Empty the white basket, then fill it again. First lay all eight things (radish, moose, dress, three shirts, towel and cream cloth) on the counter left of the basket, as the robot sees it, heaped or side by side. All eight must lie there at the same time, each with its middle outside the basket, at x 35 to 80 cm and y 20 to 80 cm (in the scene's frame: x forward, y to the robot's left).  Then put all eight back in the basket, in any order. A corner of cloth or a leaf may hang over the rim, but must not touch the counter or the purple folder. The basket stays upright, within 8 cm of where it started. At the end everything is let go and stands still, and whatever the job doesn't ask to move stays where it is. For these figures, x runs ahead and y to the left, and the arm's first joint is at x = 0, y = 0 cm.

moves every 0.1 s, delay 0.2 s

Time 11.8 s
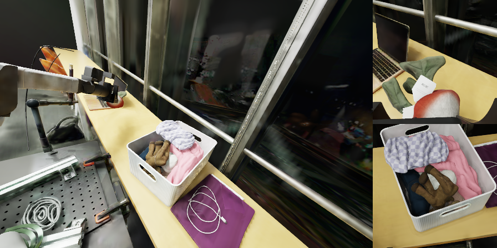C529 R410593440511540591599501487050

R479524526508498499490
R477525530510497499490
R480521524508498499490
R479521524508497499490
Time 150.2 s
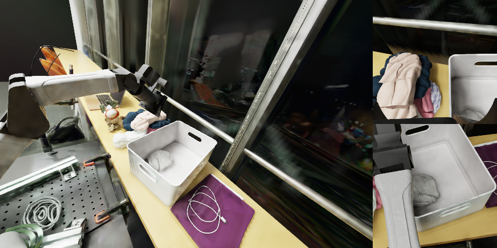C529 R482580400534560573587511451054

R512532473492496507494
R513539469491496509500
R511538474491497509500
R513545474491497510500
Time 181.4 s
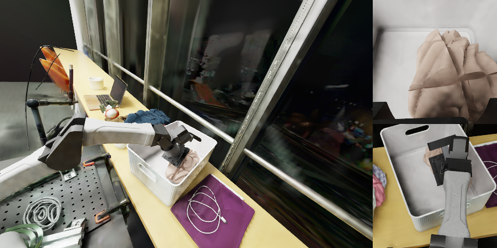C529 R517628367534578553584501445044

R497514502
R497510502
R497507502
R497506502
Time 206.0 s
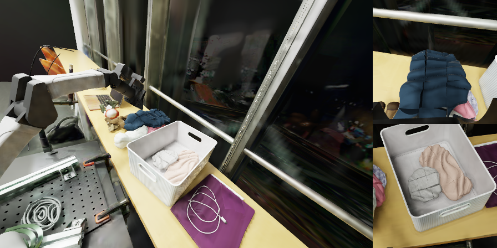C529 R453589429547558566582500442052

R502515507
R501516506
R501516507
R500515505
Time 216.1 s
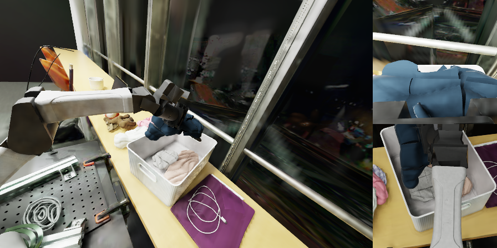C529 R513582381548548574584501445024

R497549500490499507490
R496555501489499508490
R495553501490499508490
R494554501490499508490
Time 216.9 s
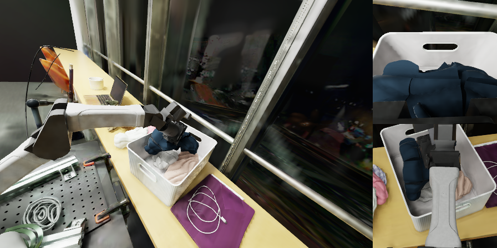C529 R514606381542564565584500445024

R498529501497499503490
R498530501497499503490
R498532500497500503490
R497533499496500504490
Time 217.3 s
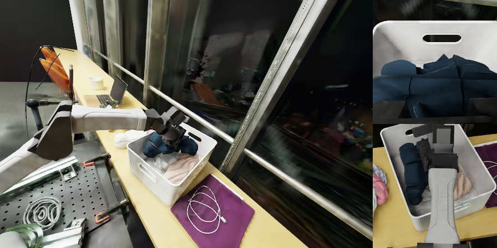C529 R514611382541565564584500446023

R497532499496500504490
R497529499496500504490
R496530499496499504490
R495531498496499505490
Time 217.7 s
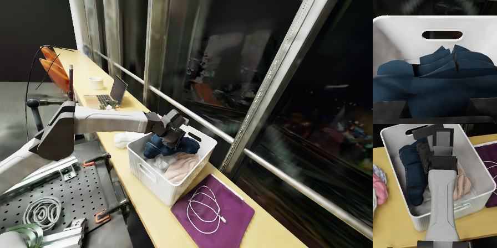C529 R514614382541566564584500446023

R495531497496500505490
R494529497496500505490
R495525497496500504490
R496520498497500503490
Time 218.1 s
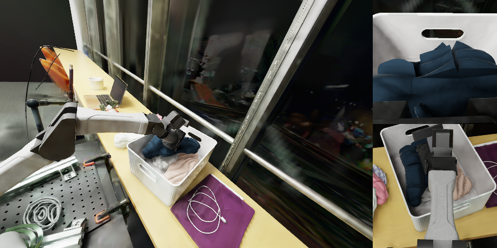C529 R514616382541566563584500446022

R496518499497500503490
R496517498497500503490
R497514498498500503490
R497508498
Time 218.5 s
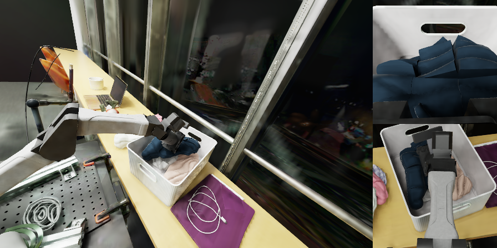C529 R514619382540567562584500446022

R498504498
R499503498
R499502498
R499501499
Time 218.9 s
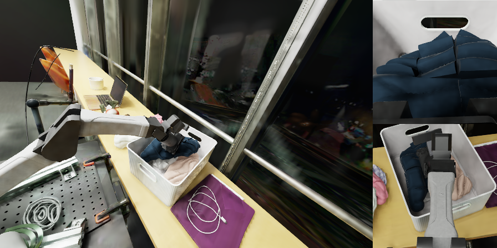C529 R513621382539568562584501446022

hold
hold
hold
hold
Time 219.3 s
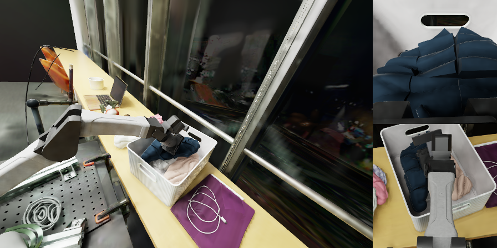C529 R513622382539569561584501446020

hold
hold
R500498500
R500498500
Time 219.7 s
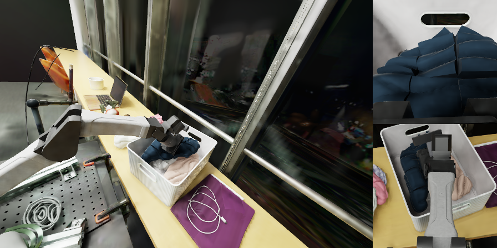C529 R513622382538569561584502446020

R501498500
R500498500
R500498500
R500498501
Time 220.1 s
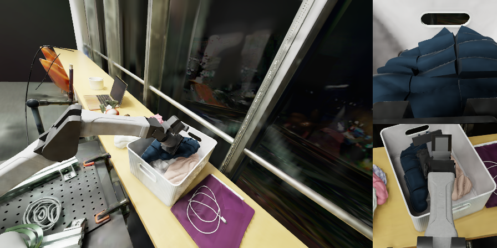C529 R513622382538569561584502446020

R500498500
R500503500
R501508500
R501506501501500499540
R502501502501500498540
R503497503501500498538
R504493503502500497517
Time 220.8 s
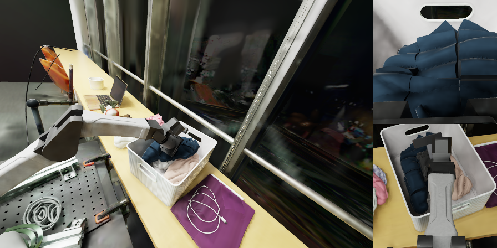C529 R512626381537571560584502446033

R505492503502500497500
R505492503502499497500
R503492503
R502493503
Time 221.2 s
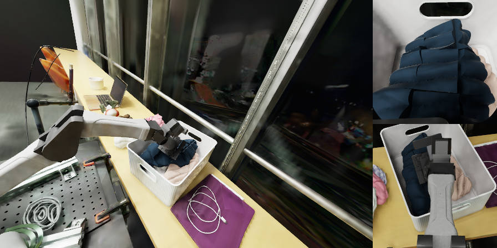C529 R512626381537571560584502445061

R498485497
R494476490
R490465485
R487453483
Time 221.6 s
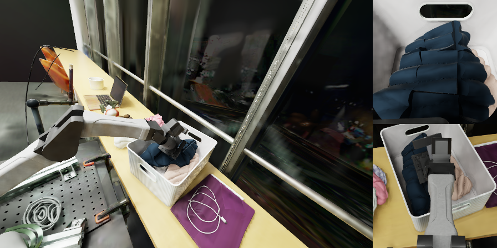C529 R512626381538570560584501446061

R489440483
R489437482
R489436484502500502500
R489434485503500501500
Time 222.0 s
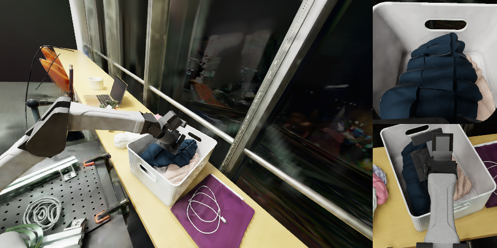C529 R510614378540568561584499446061

R487439486505499501500
R485444486506499501500
R486462488505499502500
R488478491503500503500
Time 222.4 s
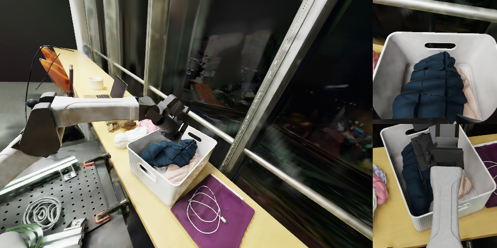C529 R511596377542564564584498446061

R490489493501500504500
R490495495501500505500
R491495495501500504500
R492494495501500504500
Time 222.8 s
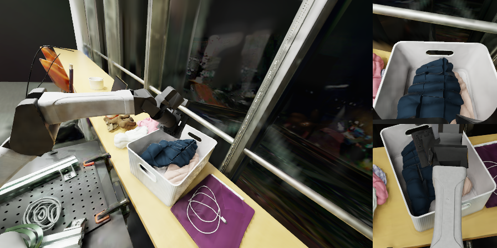C529 R510590375543562566585498447061

R494494496501500503500
R495493496
R498492497
R500492499
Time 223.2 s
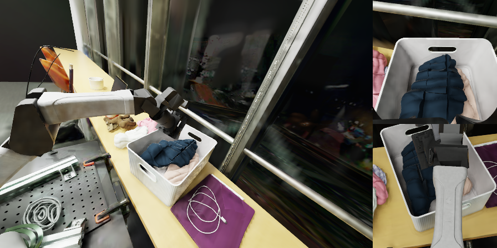C529 R508590374540563566585501447061

R501494500
R501498501
hold
R501502501
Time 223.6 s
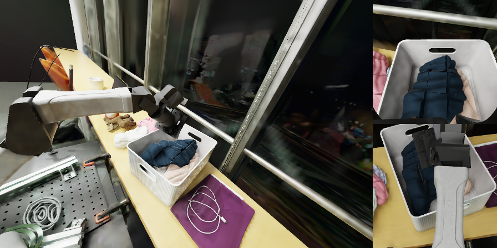C529 R507588374541563567585502447061

R501502501
R501502500
R501502501
R501502501
R501502500
R501502500
R501502501
R488502507498500501500
R476502513496500502500
R464502517495500503500
R455501522494500503500
R453501522494500503500
R456503519494501503500
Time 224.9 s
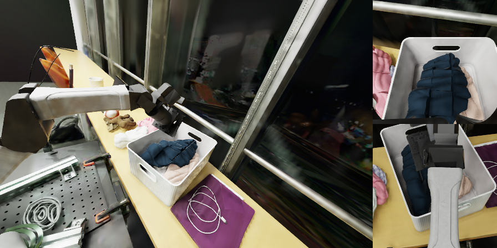C529 R502588377539565565585502447061

R459507515493502504500
R461511513492503504500
R460515512491503505500
R457517512491503505500
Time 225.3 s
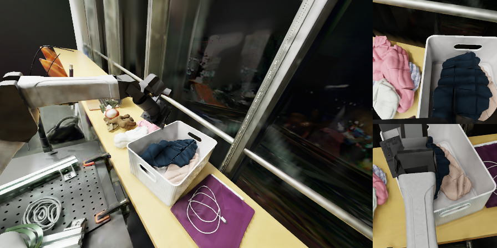C529 R487587385536568564586501450061

R457517512491503505500
R457518512491503505500
R459519511491503505500
R459520510491503505500
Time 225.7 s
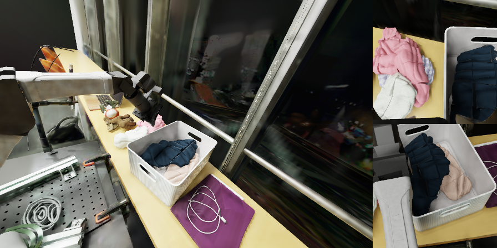C529 R475590392533573560587501450061

R460522509491503505500
R460524509491503504500
R461526509491503504500
R461528509491502504500
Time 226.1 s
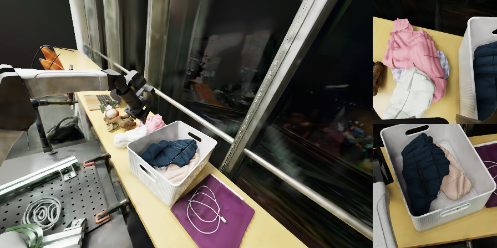C529 R462594398530577556587502450061

R464526509491502504500
R469527507491503504500
R474529505491503504500
R484528502491503503500
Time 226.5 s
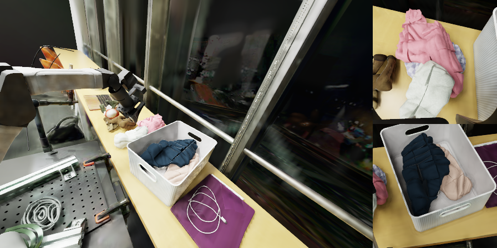C529 R450597403528580553587502451061

R488528501491503503500
R489527501492502503500
R489524502493502502500
R488521503493501502500
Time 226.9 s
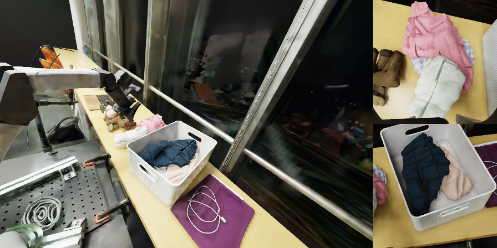C529 R444600405527582550586502450061

R488521503493500501500
R489522503493500502500
R490522502493501502500
R490521502494501502500
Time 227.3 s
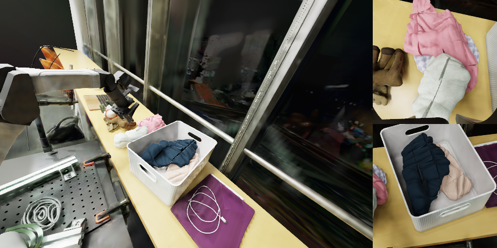C529 R442602407526583549586502450061

R492520501494501501500
R494518500494501501500
R496518499494501501500
R497518499494501501500
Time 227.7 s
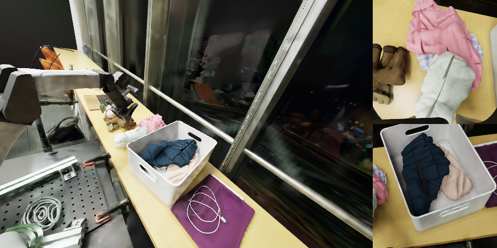C529 R439603408526584548586502449061

R498518498495500501500
R498517499495500500500
R497515499495500500500
R497512499496500500500
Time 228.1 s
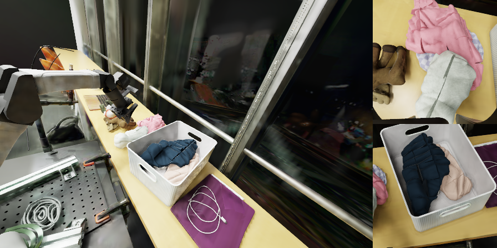C529 R439604408526585547586502449061

R498506498
hold
R502496500
R501497500
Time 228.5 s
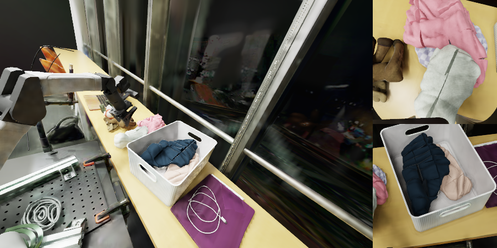C529 R438608407525587543586500449061

R501497500
R501497500
R501497500
R500497500
R500497501
R500497500
R500497500
R500506506501504500500
R501515511500509501500
R503528517500515501500
R504541523499519501500
R502541520498516501500
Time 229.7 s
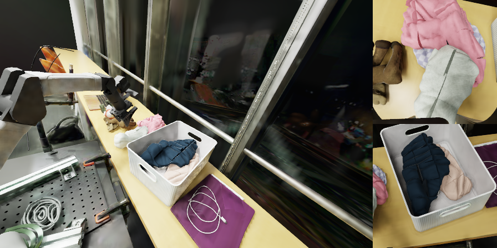C529 R439608408527586542583500445061

R503543520498516501500
R505540521499517500500
R506527518500514500500
R506528512500510500500
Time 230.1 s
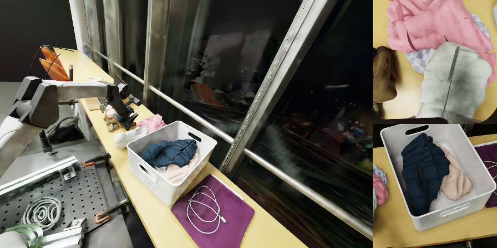C529 R439620414532588535574500433061

R505529506498507501500
R507532507498505500500
R509538509498504500500
R509540509498503500500
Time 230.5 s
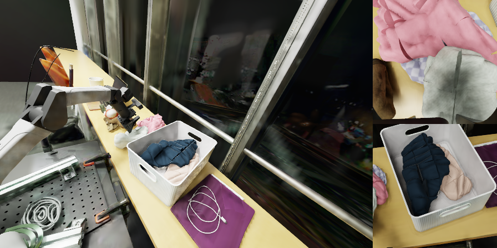C529 R441625418536587533567501426061

R510537509
R508526510
R508517509
R507510507502500499460
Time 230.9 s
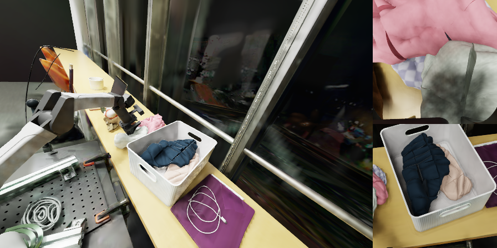C529 R442635419536588530565499424061

R506508506502500499460
R505509504501500499460
R505510502500500500460
R504510501500500500460
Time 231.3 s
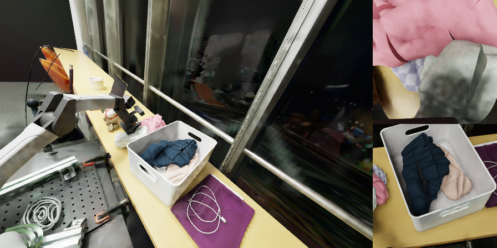C529 R442636421537588531565500424052

R504510501499500500460
R503498498500500499490
R502484495
R501462493502500497490
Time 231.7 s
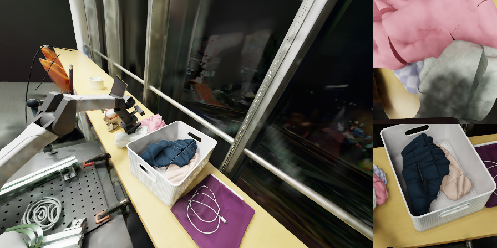C529 R443637422537587532565500424052

R499442490503500495490
R499430489504500494490
R499423489505500493490
R499439492505500494490
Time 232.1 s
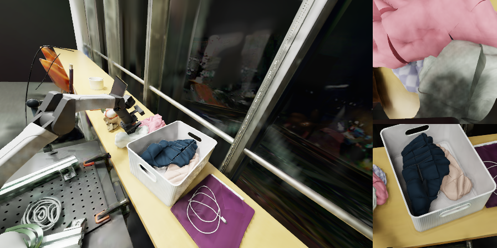C529 R442634421538587532565500424051

R497458493503500496490
R496474494
R495481494
R495482494
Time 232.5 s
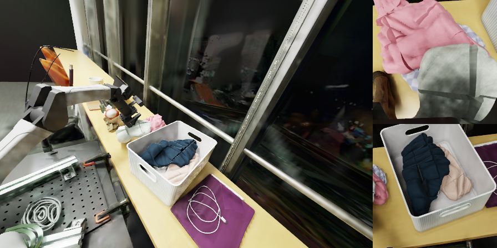C529 R444621420542583536564501423051

R495482494
R496482495
R497483497
R499488498
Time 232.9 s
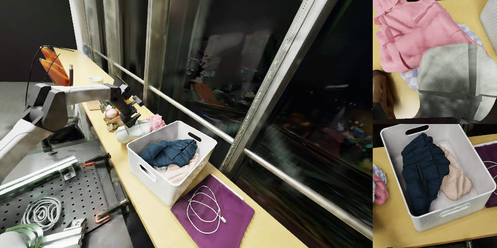C529 R443620419542584535564500423051

R499496500
R499504500
R498508500
R498507500
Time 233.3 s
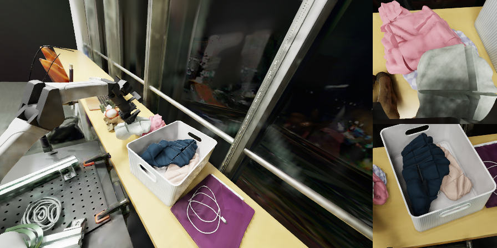C529 R444615418543582537564500423051

R499507500
R499506501
R500505501
R500505501
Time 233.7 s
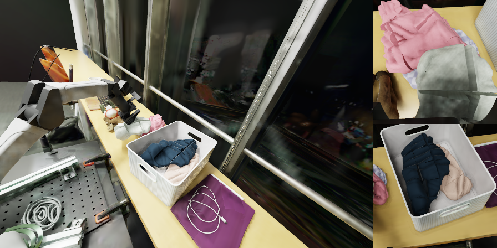C529 R443615418543583536564500423051

R500505501
R500505501
R505491497500499499490
R510477493502497497490
R517456487504496495490
R521436484507495493490
R529417480511495491490
R525428484511496493490
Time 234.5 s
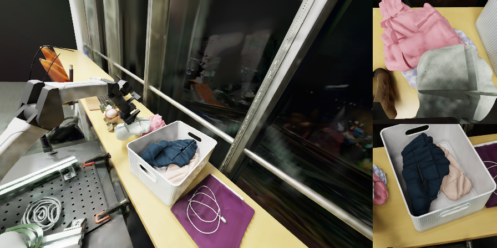C529 R444614417543582536567497426051

R525427483511495493490
R527435479510494493490
R532436474510492493490
R536442469509492494490
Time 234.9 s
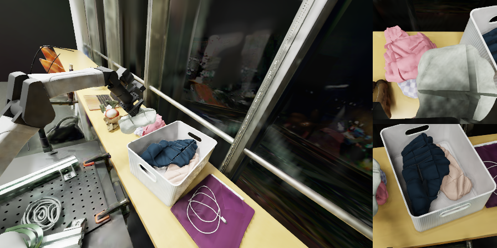C529 R452595412548576544569498428051

R538449468509493495490
R535459471507493496490
R521473483505493498490
R519480484505493498490
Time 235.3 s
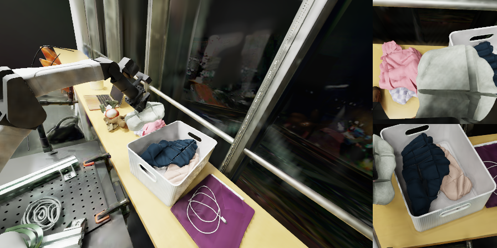C529 R464582402550571550572498430051

R521479482505492498490
R528479476506492498490
R525477479506495498490
R527477477506495497490
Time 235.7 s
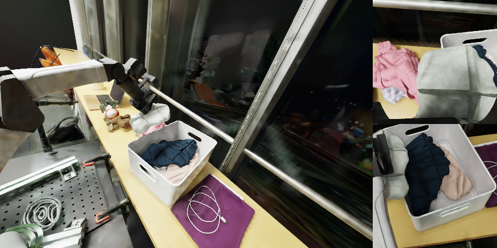C529 R471581396547571552575499434051

R525476479507494496490
R528476477507493496490
R521476483507494496490
R526476480508494495490
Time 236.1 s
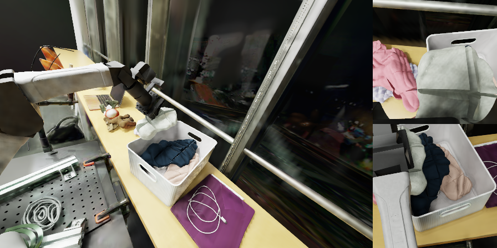C529 R481581388545571554577500436051

R527476480509494494490
R531476478510493493490
R525478483509494494490
R526480482508494494490
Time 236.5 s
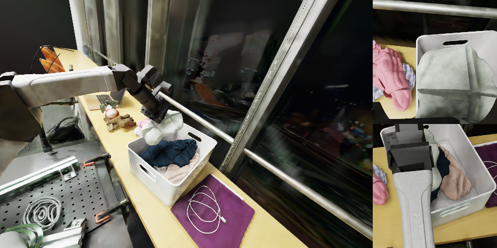C529 R489581380544570557579501438051

R527481483509493493490
R532483480509492493490
R527484485508494493490
R528496485506494495490
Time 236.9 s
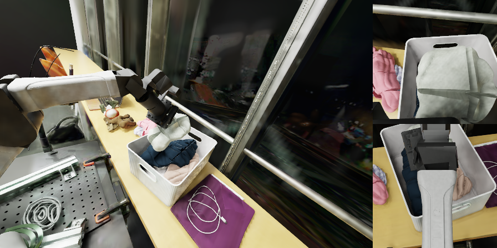C529 R497580373543566561580502441051

R527508489504494497490
R527515490503493498490
R522526492500494500490
R519531492498496501490
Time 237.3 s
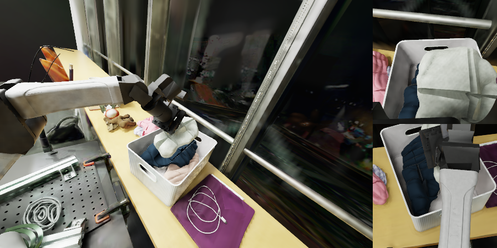C529 R505581366543564564582502443051

R514526495497497500490
R509532499496497502490
R508539499494498503490
R507540499493499504490
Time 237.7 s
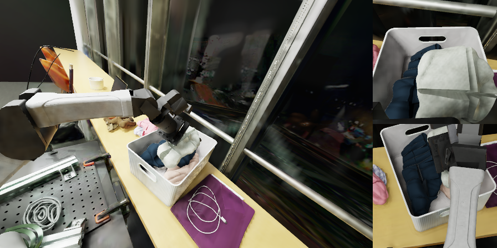C529 R509591363539568562584502445051

R506544498492500505490
R505542497492500504490
R504535497493500504490
R502526498495500503490
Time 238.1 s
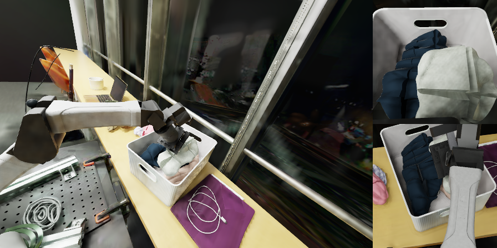C529 R511603362535574557584502446051

R502522499496500502490
R502518499497500501490
R502515499497500501490
R502516500
